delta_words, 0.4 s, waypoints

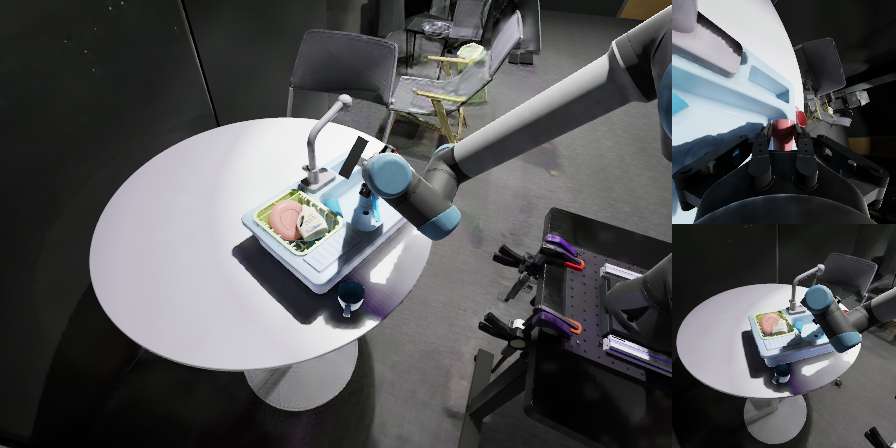R 97 539 670, 2 60 80, 47 -71 52, 33. Camera 658, 0 74 67, 100 0 0

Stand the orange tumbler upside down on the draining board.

R left 11 up 44 near 25 ccw 15 tipright 22 close 33
